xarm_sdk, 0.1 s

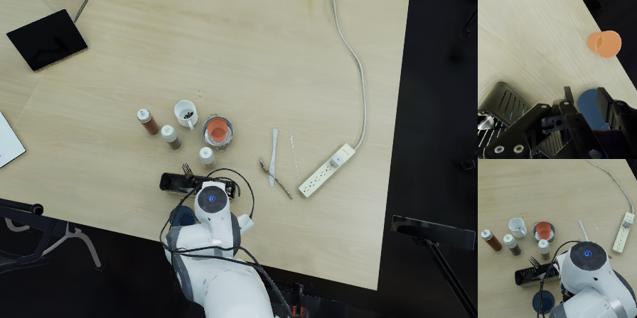R 359 227 133, -10 7 -99, -75 65 12, 32. Camera 286 120 1284, 25 4 -97, 16 -99 0
arm.set_servo_cartesian([358.6, 226.7, 133.2, 173.1, -0.7, -130.6])
arm.set_gripper_position(312)

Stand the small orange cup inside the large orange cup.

arm.set_servo_cartesian([324.6, 216.3, 128.9, 174.7, -0.2, -131.6])
arm.set_gripper_position(306)
